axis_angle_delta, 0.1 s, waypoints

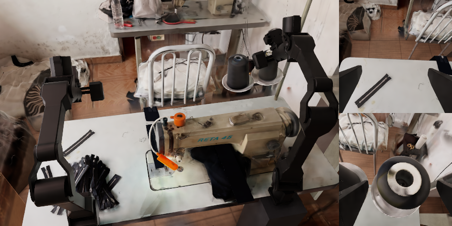R 433 -422 296, 74 -14 -66, 3 -97 25, 86. L 354 322 280, 75 -3 -66, -2 -100 2, 86. Camera -409 143 895, 70 -13 -70, -18 -98 0

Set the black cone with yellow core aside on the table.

right position: 1.1 -0.2 -1.0; rotation: 0.42 -0.65 -0.63 0.7; gripper: 4.5
left position: 0.0 0.0 0.0
